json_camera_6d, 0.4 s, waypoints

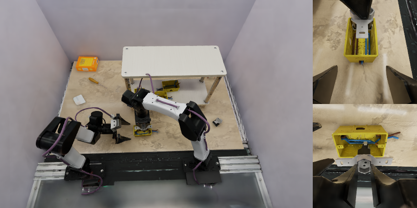R -72 116 947, -2 43 90, 99 -9 7, 23. L -159 155 987, 96 3 28, 13 85 -51, 86. Camera 983, 3 -50 -87
{"right": {"position": [-0.072, 0.116, 0.947], "rotation": [-0.108, -0.898, 0.426, 0.994, -0.089, 0.065], "gripper": 0.023}, "left": {"position": [-0.159, 0.155, 0.987], "rotation": [0.254, -0.524, -0.813, 0.126, 0.851, -0.510], "gripper": 0.086}}

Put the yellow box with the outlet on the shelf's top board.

{"right": {"position": [-0.072, 0.116, 0.946], "rotation": [-0.108, -0.898, 0.426, 0.994, -0.089, 0.065], "gripper": 0.000}, "left": {"position": [-0.124, 0.145, 0.993], "rotation": [0.218, -0.508, -0.833, 0.127, 0.861, -0.492], "gripper": 0.086}}
